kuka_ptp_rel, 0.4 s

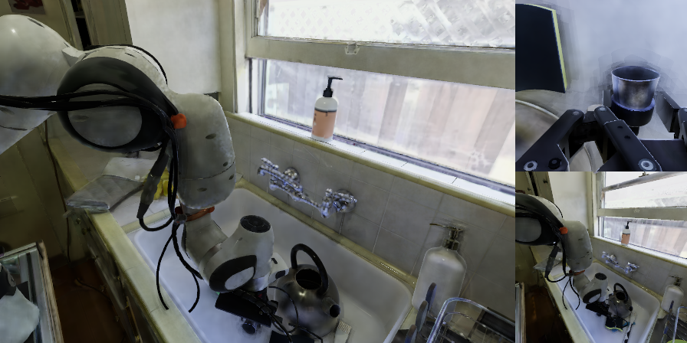R joints -29 56 4 -118 -23 173 -34, 475 -183 -156, 0 1 -100, -50 87 1, 48. Camera 172 -539 559, 58 67 -46, 76 -65 2

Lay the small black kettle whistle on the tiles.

PTP_REL {A1 0.16, A2 -0.13, A3 -0.13, A4 -0.07, A5 0.14, A6 -0.09, A7 -0.08}
GRIP(48.7)
